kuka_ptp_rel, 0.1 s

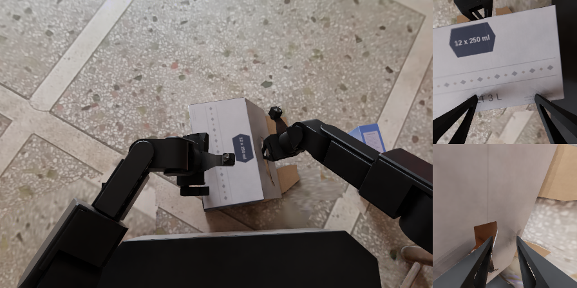R joints -39 23 79 -53 -86 -2 51, 403 -130 69, -11 39 -92, 24 -88 -40, 40. L joints 23 -19 -39 79 23 -60 -63, 354 59 172, -1 -36 -93, -100 4 -1, 99. Camera 226 64 950, 23 -5 -97, -5 -100 4

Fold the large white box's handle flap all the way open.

R: PTP_REL {A1 -0.75, A2 0.62, A3 1.25, A4 -3.22, A5 1.99, A6 -4.80, A7 0.46}
R: GRIP(40.0)
L: PTP_REL {A1 0.00, A2 0.01, A3 -0.01, A4 -0.02, A5 -0.06, A6 0.00, A7 0.05}
L: GRIP(100.0)
